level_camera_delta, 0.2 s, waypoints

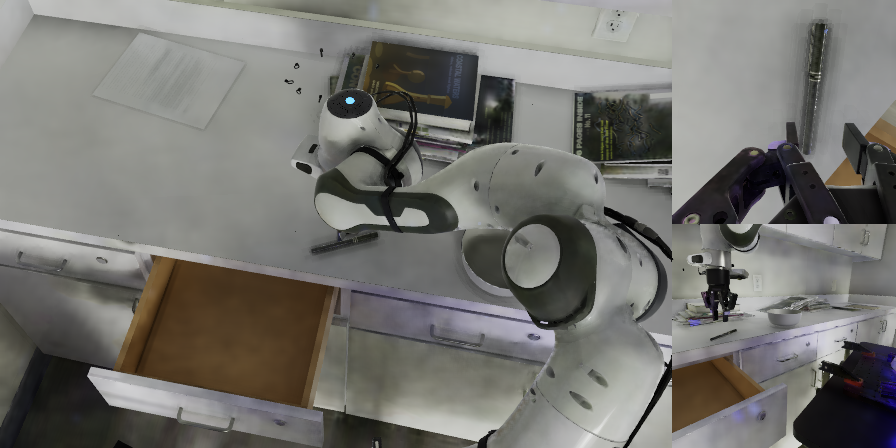R 6 1168 749, -4 100 1, 32 2 -95, 40. Camera 1239, 0 84 54, 100 0 0

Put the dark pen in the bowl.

R513499501499499496499
